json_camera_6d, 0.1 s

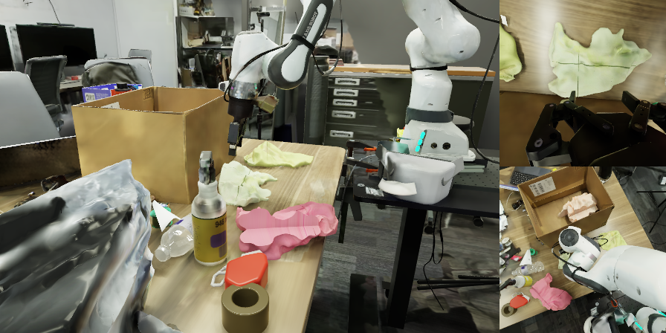R -44 -46 1073, -13 92 37, -17 35 -92, 82. Camera 456, 0 -94 -35
{"arm": {"position": [-0.044, -0.046, 1.073], "rotation": [0.977, 0.181, -0.109, -0.167, 0.347, -0.923], "gripper": 0.082}}

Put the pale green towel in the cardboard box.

{"arm": {"position": [-0.049, -0.027, 1.082], "rotation": [0.975, 0.187, -0.123, -0.183, 0.346, -0.920], "gripper": 0.082}}
